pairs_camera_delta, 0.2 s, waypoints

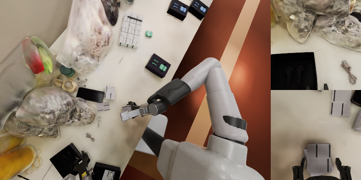R -35 135 723, -54 19 82, -23 -97 7, 70. L -338 402 657, -55 -49 67, 79 -57 23, 35. Camera 782, 20 -12 -97

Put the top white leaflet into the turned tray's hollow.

R: position x=-3 y=+3 z=+5 rotation rx=-0.3 ry=+0.1 rz=+0.2 grip=-1 | L: position x=+3 y=-2 z=-15 rotation rx=+0.2 ry=-0.1 rz=+0.1 grip=+1
